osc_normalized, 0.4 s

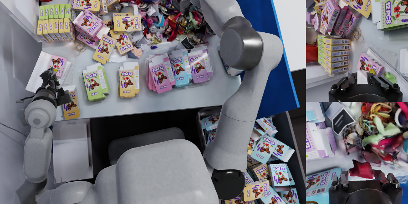R 562 -394 76, -5 -34 -94, 98 -18 1, 58. L 512 307 94, 73 1 -68, -68 0 -73, 21. Camera 109 -29 1145, 17 -4 -98, -21 -98 0

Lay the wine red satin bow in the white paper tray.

[-0.047, 0.296, 0.196, 0.068, -0.011, 0.097, -0.18, 0.001, -0.254, 0.102, -0.004, -0.092, -0.280, 0.51]
